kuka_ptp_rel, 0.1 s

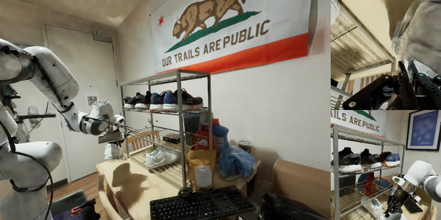R joints 59 -27 -45 -164 -15 169 -32, 421 187 209, 34 36 -86, -83 55 -10, 11. Camera 86 -651 527, 67 73 -12, 73 -68 -7

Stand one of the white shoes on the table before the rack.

PTP_REL {A1 4.79, A2 -2.41, A3 -6.19, A4 0.99, A5 -0.02, A6 -0.86, A7 -5.47}
GRIP(0.0)
